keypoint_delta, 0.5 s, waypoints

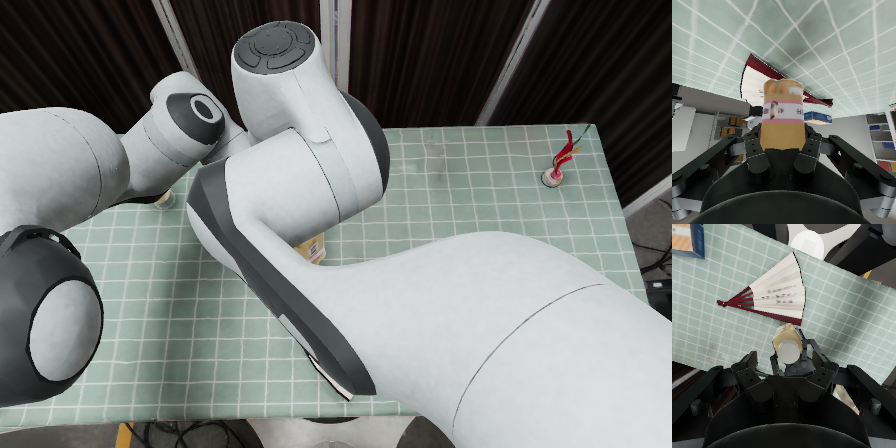R -49 626 290, 1 100 1, -93 1 -37, 85. L -56 752 291, 63 49 -60, 69 1 73, 58. Camera 890, 0 92 39, 100 0 0

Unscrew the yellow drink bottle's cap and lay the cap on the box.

R497505500503501498494499497 L500500500473500471527500529
